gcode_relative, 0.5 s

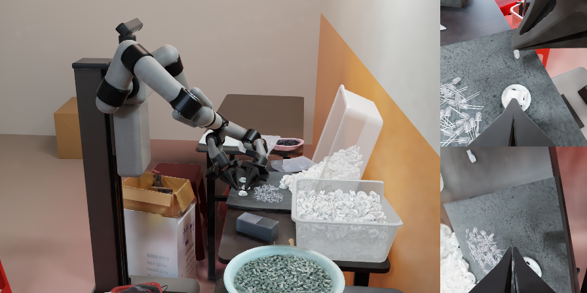R 372 -71 58, 55 -30 -78, -75 24 -62, 1. L 406 -13 35, -38 -76 -53, -91 41 6, 0. Camera 471 -1757 830, -9 94 -34, 100 9 0

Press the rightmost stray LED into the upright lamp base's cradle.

T1 G91 G1 X-0.6 Y11.4 Z-2.9 A-2.7 B0.6 C3.2 S0.0
T2 G91 G1 X-0.6 Y-2.1 Z1.8 A0.0 B0.1 C0.0 S0.0
